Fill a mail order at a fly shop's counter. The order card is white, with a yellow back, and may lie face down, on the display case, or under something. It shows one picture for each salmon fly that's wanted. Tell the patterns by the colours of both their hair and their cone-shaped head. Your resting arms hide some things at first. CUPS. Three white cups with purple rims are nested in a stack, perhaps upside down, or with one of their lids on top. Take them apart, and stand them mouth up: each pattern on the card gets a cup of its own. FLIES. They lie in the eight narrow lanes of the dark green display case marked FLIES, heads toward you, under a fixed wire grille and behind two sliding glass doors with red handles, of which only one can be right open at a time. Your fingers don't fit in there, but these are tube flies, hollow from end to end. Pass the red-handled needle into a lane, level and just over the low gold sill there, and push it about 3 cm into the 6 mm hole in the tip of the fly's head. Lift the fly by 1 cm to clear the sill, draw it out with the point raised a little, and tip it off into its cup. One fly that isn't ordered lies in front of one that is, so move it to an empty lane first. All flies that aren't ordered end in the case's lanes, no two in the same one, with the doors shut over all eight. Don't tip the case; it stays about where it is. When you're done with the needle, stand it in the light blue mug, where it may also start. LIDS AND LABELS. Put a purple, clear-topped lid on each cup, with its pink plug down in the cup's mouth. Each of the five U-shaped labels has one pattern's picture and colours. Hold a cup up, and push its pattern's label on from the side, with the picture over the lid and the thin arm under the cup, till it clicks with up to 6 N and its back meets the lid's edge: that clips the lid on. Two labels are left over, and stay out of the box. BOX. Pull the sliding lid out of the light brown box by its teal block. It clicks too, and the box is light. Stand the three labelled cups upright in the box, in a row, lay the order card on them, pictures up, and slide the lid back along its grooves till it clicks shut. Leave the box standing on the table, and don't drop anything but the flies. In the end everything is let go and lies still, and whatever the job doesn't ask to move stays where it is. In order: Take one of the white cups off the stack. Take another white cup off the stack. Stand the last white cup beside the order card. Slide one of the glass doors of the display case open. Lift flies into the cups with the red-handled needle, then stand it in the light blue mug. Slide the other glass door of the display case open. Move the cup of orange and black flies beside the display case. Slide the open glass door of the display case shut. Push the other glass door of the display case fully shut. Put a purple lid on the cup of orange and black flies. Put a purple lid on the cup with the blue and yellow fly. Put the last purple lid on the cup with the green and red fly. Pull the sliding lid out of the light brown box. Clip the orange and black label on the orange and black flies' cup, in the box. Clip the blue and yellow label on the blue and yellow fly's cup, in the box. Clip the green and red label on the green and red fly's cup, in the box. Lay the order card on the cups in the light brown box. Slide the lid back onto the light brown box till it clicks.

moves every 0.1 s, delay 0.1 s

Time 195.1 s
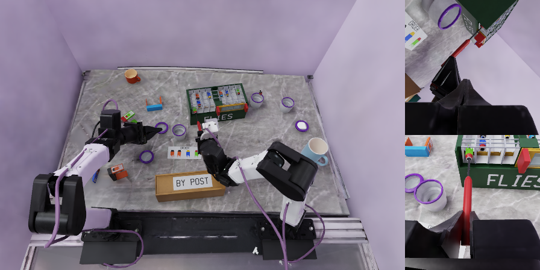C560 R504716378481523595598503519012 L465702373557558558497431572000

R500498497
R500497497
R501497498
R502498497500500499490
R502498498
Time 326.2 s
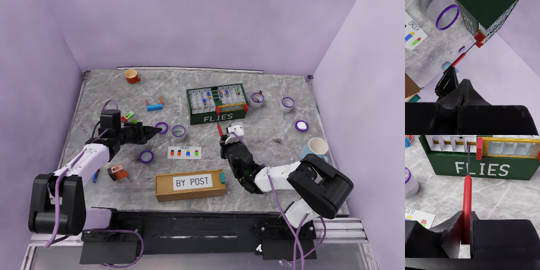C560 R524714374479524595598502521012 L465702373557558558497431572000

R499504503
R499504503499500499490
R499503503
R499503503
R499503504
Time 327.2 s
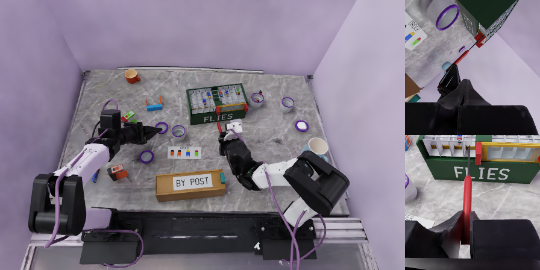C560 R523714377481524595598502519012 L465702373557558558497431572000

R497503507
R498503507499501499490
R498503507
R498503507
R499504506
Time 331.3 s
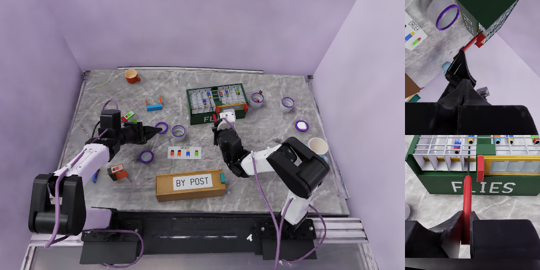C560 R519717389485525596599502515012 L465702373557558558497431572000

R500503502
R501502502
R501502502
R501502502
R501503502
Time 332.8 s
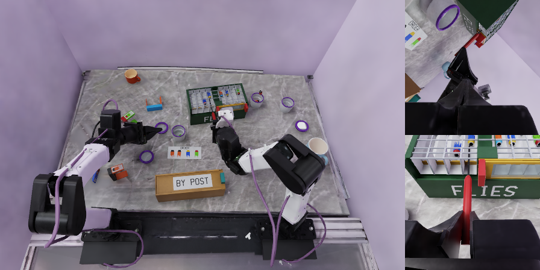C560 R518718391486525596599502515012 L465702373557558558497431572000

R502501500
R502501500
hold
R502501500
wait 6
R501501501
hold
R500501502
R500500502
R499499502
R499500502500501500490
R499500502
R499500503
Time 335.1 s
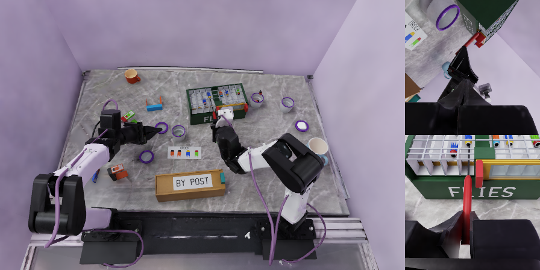C560 R519718393487526596599501513012 L465702373557558558497431572000

R499500503
R499500503
R499500503500500501490
R498500503
R498500503
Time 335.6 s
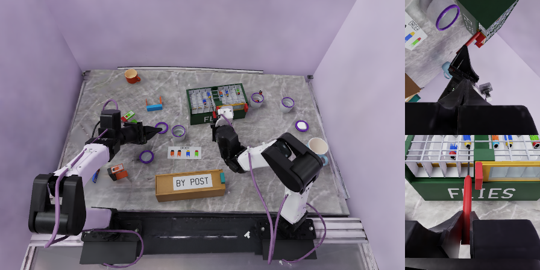C560 R519718393488525596599501513012 L465702373557558558497431572000

R498500503
R498500502
R498500502
R498500501
R498500501
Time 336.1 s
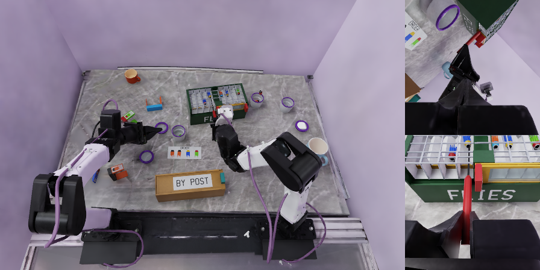C560 R519718394488525596599501512012 L465702373557558558497431572000

R498500500
R498500500
R498500500
R498500500
R498500500
R498500499
R498500499
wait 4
R498500499
R498500498
R498500498
hold
R500500498
R500500498
R499500498
R499500497
R499500497
R499499497
R499500496
R499499496
R499499496
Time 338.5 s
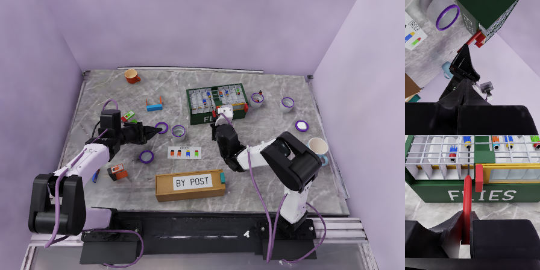C560 R518718394487525596599501513012 L465702373557558558497431572000

R500499496501500500490
R502499497
R503499498
R503499498
R503499498
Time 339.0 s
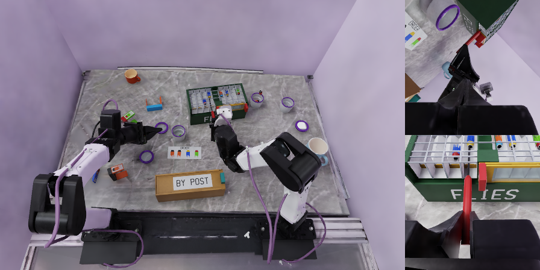C560 R517718394487525596599501513012 L465702373557558558497431572000

R502499498
R502499498
R501499498
R501499499500500499490
R501498499
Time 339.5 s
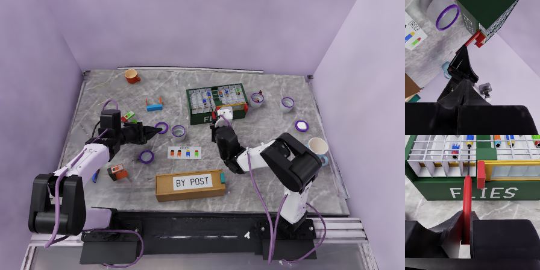C560 R518718393487525596599501513012 L465702373557558558497431572000

hold
R501498499
R500499499
R500499498
R500499498
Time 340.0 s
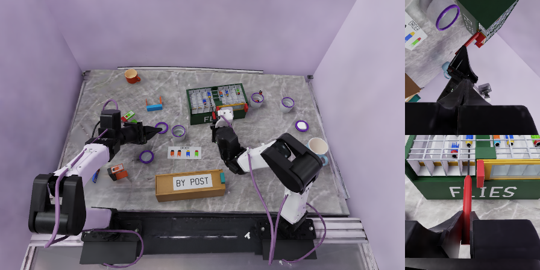C560 R518718392487525596599501513012 L465702373557558558497431572000

R500498497500499500490
R501498497
R501498497
R500498496
R500498495500498500490
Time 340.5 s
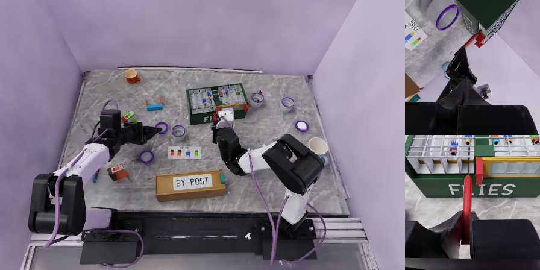C560 R519718391487525596599501513012 L465702373557558558497431572000

R500497494
R500497494
R499496494
R499496493
R500496493500498500490
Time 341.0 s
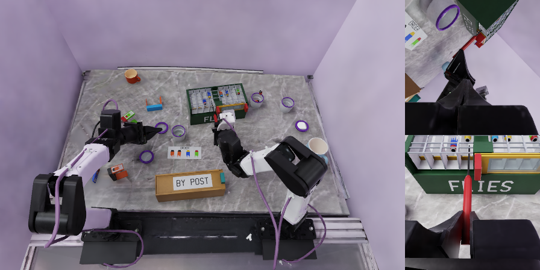C560 R520718389487525596599501514012 L465702373557558558497431572000

R500496496
R499497499
R498498500
hold
hold
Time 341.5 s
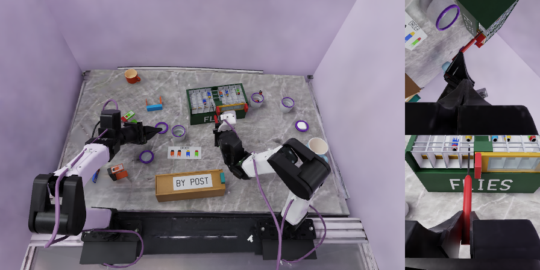C560 R520717387486525596599501514012 L465702373557558558497431572000

R498499500
R498499500
R498498501
R498498501
R498498501
R498498501
R498498501
R498498501
R498498501
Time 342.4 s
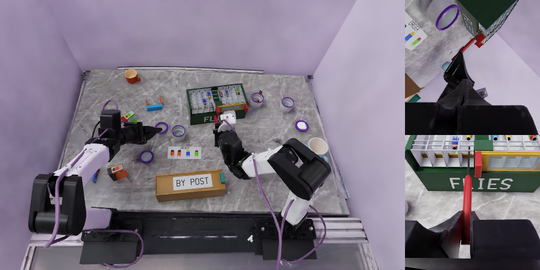C560 R520717387486526596599501515012 L465702373557558558497431572000

R498499501
R499499501
R499499501
R499499501
R499499501
R499499501
R499498501
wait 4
R500500501
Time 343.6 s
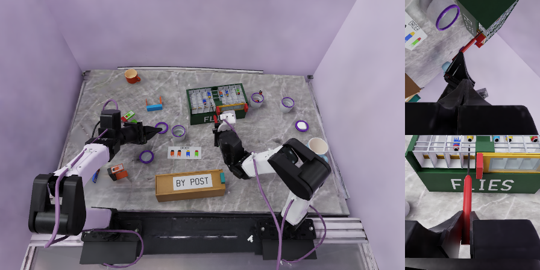C560 R520717387485525596599501515012 L465702373557558558497431572000

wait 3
R501502501
R501502501
R501502502
R501502502
R501502502
R501502502
R502502503
R501502503
R501503502
R501503502
R501503502
R502502502
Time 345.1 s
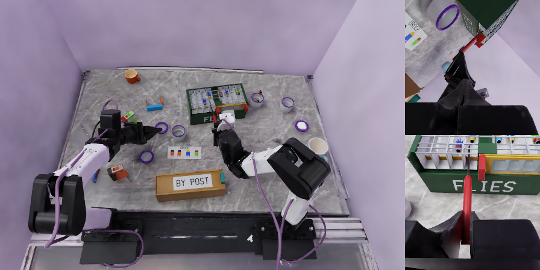C560 R519717388484525595599501516012 L465702373557558558497431572000

R502500502
R501499502500501501490
R501499502
hold
hold
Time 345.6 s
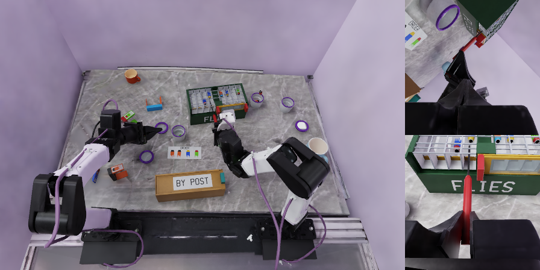C560 R520717388485525596599501516012 L465702373557558558497431572000

R500501501
hold
hold
R499501501500501500490
hold
R499500502
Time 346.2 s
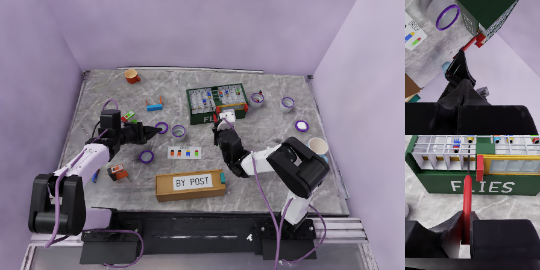C560 R519717389485525595599501515012 L465702373557558558497431572000

hold
hold
R501500501
R501501501
R501501502
R501501502
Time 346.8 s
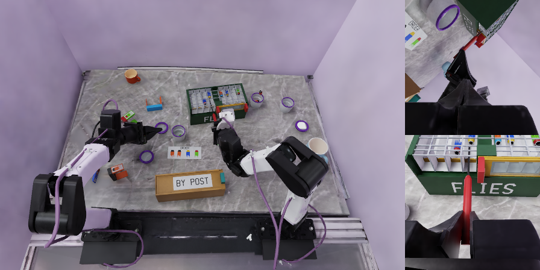C560 R519717389485525596599501515012 L465702373557558558497431572000

R500501503
R501501503
R501501504
R501501503
R501501504
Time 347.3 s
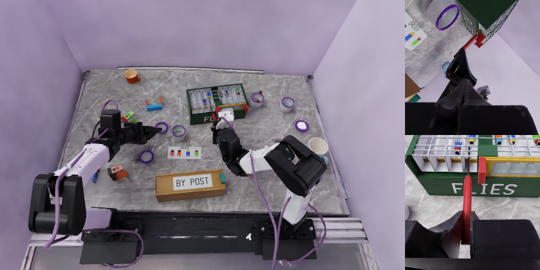C560 R519718390485525596599501515012 L465702373557558558497431572000

R501501504
R501501504500502500490
R501500503
hold
hold
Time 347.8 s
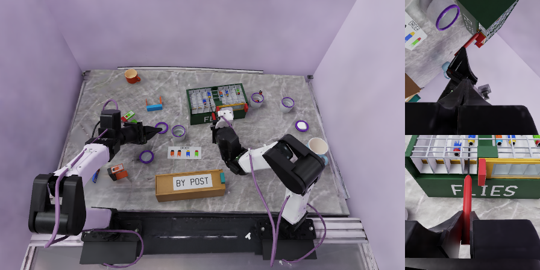C560 R518718391485525596599501515012 L465702373557558558497431572000

R502501500
R502501500
hold
hold
hold
hold
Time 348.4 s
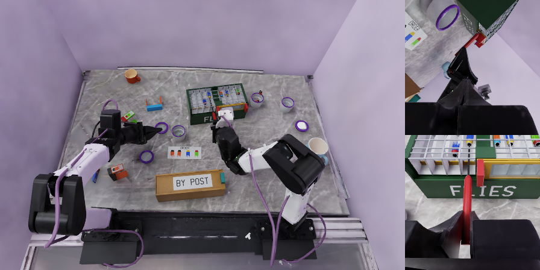C560 R519718392487525596599501513012 L465702373557558558497431572000

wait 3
R499500500
R499500501
hold
R499500502
hold
R499500502
hold
R500501502
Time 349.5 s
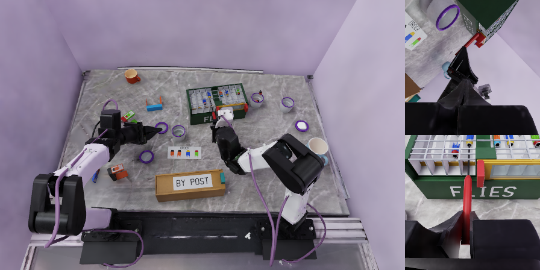C560 R518718392487525596599501513012 L465702373557558558497431572000

R500501502
R500500502
R500500503
R501500503
R501500503
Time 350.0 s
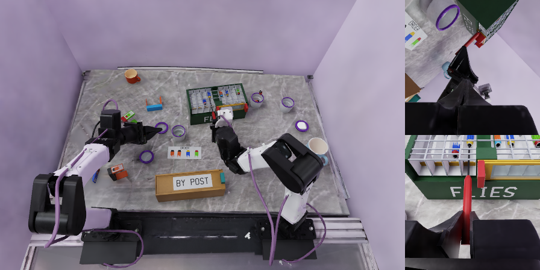C560 R518718392487525596599501513012 L465702373557558558497431572000

R500501502
R499501502
R499501502
R499501503
R499500503
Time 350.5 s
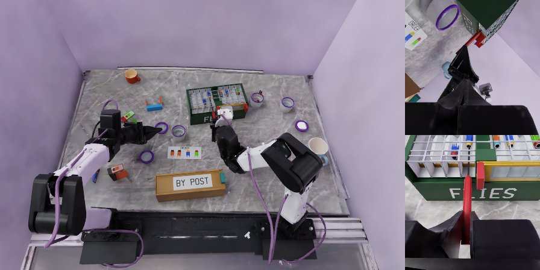C560 R518718393487525596599501513012 L465702373557558558497431572000

R499500503
R499501503500500500490
R499502503
R500502502
hold
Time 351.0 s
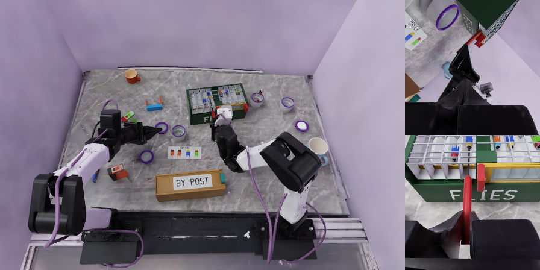C560 R518718394488525596599501512012 L465702373557558558497431572000

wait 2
R500499502
R500499503
R499499504
R499500504
R498501503
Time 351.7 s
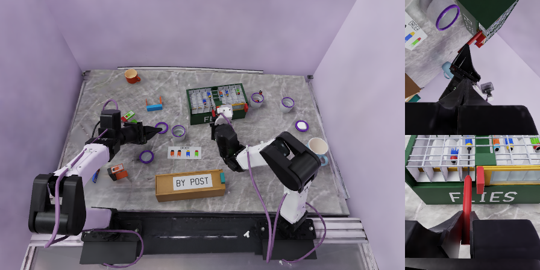C560 R518718395488524596599502512012 L465702373557558558497431572000

R498502503
R498502503500500500490
R498502504
R498502504
R498500505
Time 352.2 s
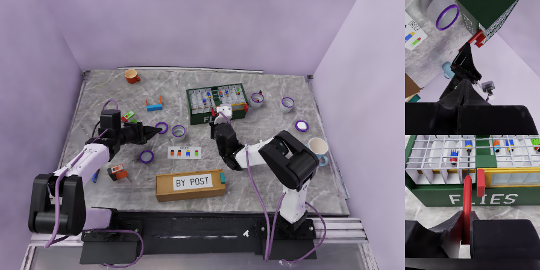C560 R517718396489524596599502511012 L465702373557558558497431572000

R498499506
R498500506
R498501505
R498501504500500500490
R498500504
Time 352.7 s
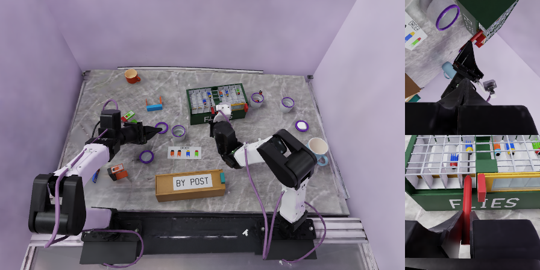C560 R517718398489524597599502511012 L465702373557558558497431572000

R499500504
R499500504
R499500503
R499501502
hold
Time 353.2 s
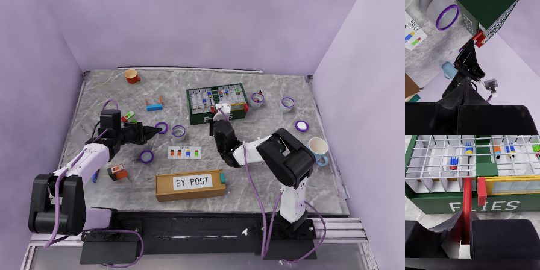C560 R517717400489523597599502510012 L465702373557558558497431572000

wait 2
R499499501501499500490
R498496502502500501490
R498496501
R498495501
R498494501
R498494500
